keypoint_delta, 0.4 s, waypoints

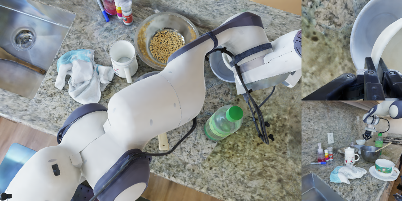R 317 840 350, -3 97 23, -16 -23 96, 7. Camera 1145, 0 96 28, 100 0 0

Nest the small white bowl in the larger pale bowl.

R493495514498499504501503491
